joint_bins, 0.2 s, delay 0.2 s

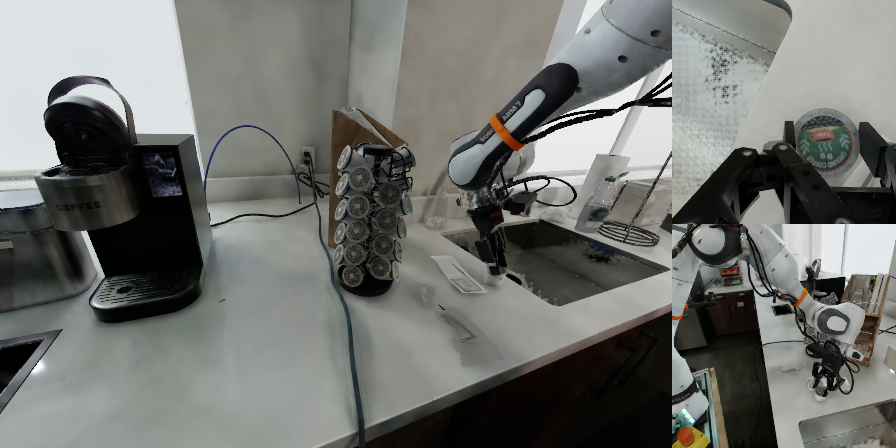R joints 0 34 -18 -108 -2 116 -26, 477 -192 52, -46 -8 -88, -16 99 0, 49. Camera 266 485 412, 74 -53 -41, -57 -82 4

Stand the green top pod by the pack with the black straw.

128 128 128 128 128 128 128 205
